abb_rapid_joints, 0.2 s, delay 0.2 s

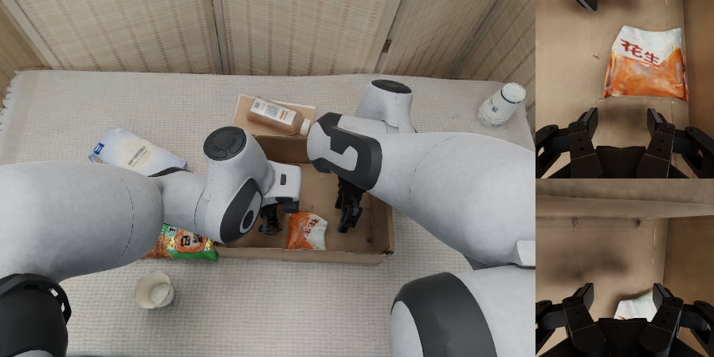R joints 7 29 -3 -115 11 119 45, 493 -189 51, -41 12 -91, -91 4 41, 66. L joints 3 29 -30 -127 -2 158 29, 495 -45 49, -2 -27 -96, -100 8 0, 55. Camera 215 -27 876, 41 1 -91, 2 -100 0
T_ROB_R: MoveAbsJ [6.7,28.9,-3.5,-115.0,11.5,119.4,44.6], vmax, fine, tool0;
T_ROB_R: g_MoveTo 65.7;
T_ROB_L: MoveAbsJ [3.5,29.3,-30.1,-126.9,-2.3,158.0,28.7], vmax, fine, tool0;
T_ROB_L: g_MoveTo 54.7;

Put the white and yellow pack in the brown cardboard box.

T_ROB_R: MoveAbsJ [6.4,16.0,-5.1,-116.7,11.0,109.4,47.3], vmax, fine, tool0;
T_ROB_R: g_MoveTo 65.6;
T_ROB_L: MoveAbsJ [10.0,13.2,-37.7,-129.6,-11.2,146.3,31.1], vmax, fine, tool0;
T_ROB_L: g_MoveTo 55.2;
